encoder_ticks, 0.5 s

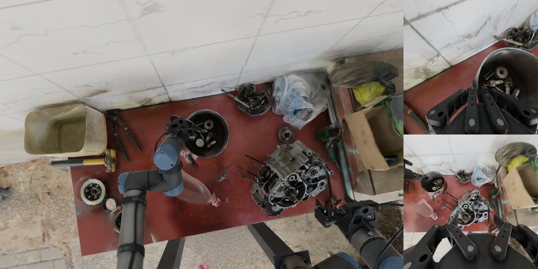R joints -73 -54 -113 -77 82 16, 372 -364 419, 47 1 -88, -1 -100 -1, 88. L joints -95 -120 -96 -27 78 22, 722 61 130, 43 -24 -87, -49 -87 0, 8. Camera 564 18 1343, 9 -2 -100, -18 -98 0
1223,1436,767,1177,2985,2226,88,972,687,961,1740,2934,2293,8

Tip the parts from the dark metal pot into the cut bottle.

1223,1436,767,1177,2985,2226,88,990,757,949,1538,2972,2232,0
